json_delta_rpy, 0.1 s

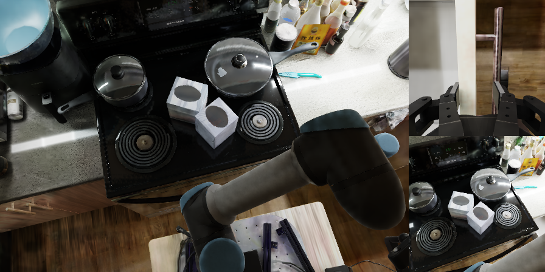R 106 -606 -97, 1 0 -100, -99 16 -1, 40. Camera 63 24 1038, 32 -14 -94, -39 -92 0

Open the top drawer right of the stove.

{}
